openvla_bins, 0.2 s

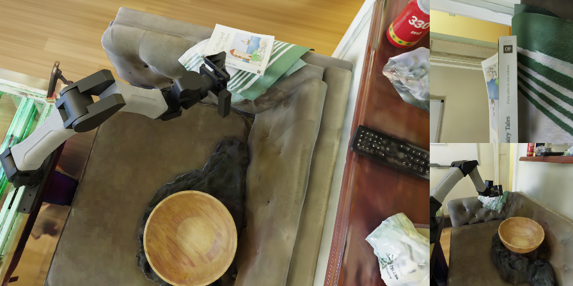R 22 -252 1091, 75 -55 37, -2 54 84, 50. Camera 1023, 0 -26 -97

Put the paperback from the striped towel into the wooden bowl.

131 125 128 128 128 128 176
